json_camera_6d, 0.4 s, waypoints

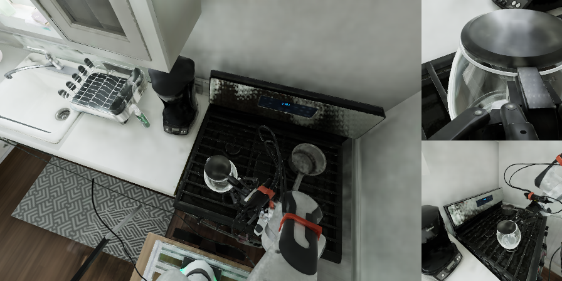R 86 163 714, -61 -39 69, 72 -64 27, 21. Camera 902, -1 -40 -92
{"arm": {"position": [0.086, 0.163, 0.714], "rotation": [-0.333, -0.663, -0.670, 0.721, -0.637, 0.273], "gripper": 0.021}}

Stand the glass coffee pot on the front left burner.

{"arm": {"position": [0.104, 0.187, 0.705], "rotation": [-0.334, -0.659, -0.674, 0.717, -0.641, 0.272], "gripper": 0.000}}
